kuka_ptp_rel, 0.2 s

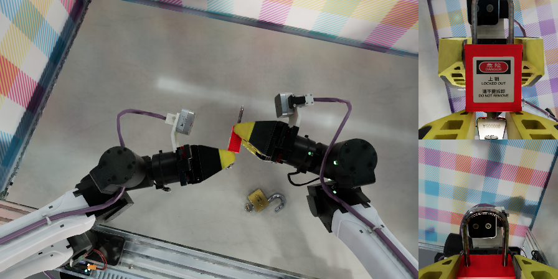R joints 25 89 46 51 -59 86, 296 -6 283, 10 99 7, 19 5 -98, 38. L joints -40 70 31 42 27 -79, 246 2 272, 40 -92 3, -20 -5 98, 22. Camera 142 16 748, 26 6 -96, 23 -97 1

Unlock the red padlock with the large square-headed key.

R: PTP_REL {A1 0.07, A2 0.03, A3 0.03, A4 -0.01, A5 0.07, A6 -0.02}
R: GRIP(0.0)
L: PTP_REL {A1 -0.60, A2 -0.77, A3 0.01, A4 -1.54, A5 -0.37, A6 0.34}
L: GRIP(34.4)
